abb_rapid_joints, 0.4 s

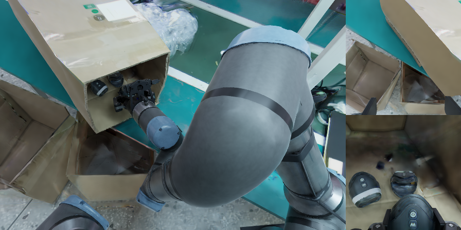R joints -30 -131 -125 39 62 28, 538 104 59, 77 38 -52, 36 -92 -13, 55. L joints -44 -54 -110 -85 71 42, 376 378 433, 49 2 -87, 0 -100 -3, 88. Camera 77 9 756, 46 -8 -88, -8 -100 4
T_ROB_R: MoveAbsJ [-29.9,-130.7,-124.9,39.2,62.0,28.0], vmax, fine, tool0;
T_ROB_R: g_MoveTo 55.1;
T_ROB_L: MoveAbsJ [-43.8,-53.7,-109.7,-84.5,70.8,42.4], vmax, fine, tool0;
T_ROB_L: g_MoveTo 87.5;

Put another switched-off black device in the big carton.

T_ROB_R: MoveAbsJ [-30.6,-132.6,-122.9,39.3,62.5,27.4], vmax, fine, tool0;
T_ROB_R: g_MoveTo 15.5;
T_ROB_L: g_MoveTo 87.6;
